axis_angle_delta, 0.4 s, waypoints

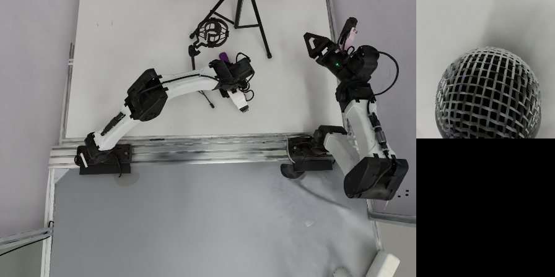R 308 -335 257, 86 47 -19, -21 67 71, 75. L 256 -110 24, 25 -29 -92, -31 88 -36, 41. Camera -167 13 990, 22 0 -98, -4 -100 0

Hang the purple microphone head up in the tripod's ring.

right position: 0.0 0.0 0.0; rotation: 0.09 1.00 0.00 0.1; gripper: 7.5
left position: -4.0 -0.1 7.4; rotation: -0.66 0.51 0.55 11.6; gripper: 0.0
